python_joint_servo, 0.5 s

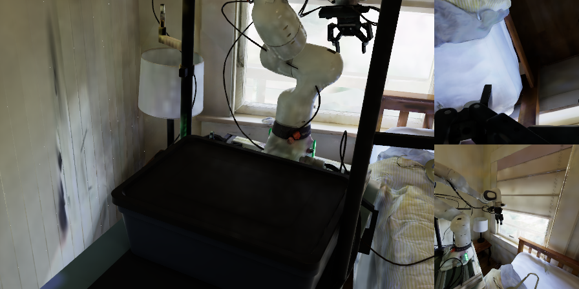R joints -9 -50 2 -159 -12 114 5, 301 -82 350, 4 -21 -98, 13 97 -20, 88. Camera -1400 -434 859, 79 40 -46, 46 -89 3
arm.servo_j([-0.151, -0.873, 0.036, -2.781, -0.210, 1.985, 0.086])
arm.gripper.move(0.088)

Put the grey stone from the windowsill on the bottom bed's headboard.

arm.servo_j([-0.079, -0.807, 0.094, -2.816, -0.150, 2.098, 0.147])
